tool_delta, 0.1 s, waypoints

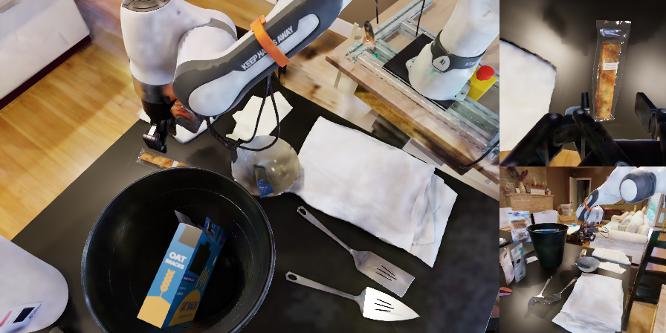R -192 629 391, -13 99 -7, -29 -11 -95, 50. Camera 737, 0 89 46, 100 0 0

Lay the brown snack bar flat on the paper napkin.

R493507513503500503499
